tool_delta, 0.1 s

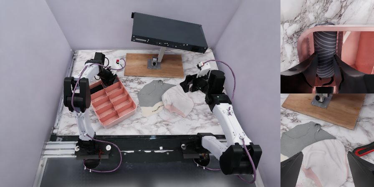R 277 725 494, -38 40 84, 92 11 37, 89. L -194 877 583, 44 87 24, 51 -2 -86, 29. Camera 936, 0 87 49, 100 0 0

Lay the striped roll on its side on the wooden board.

R500500500 L511499476501501499489
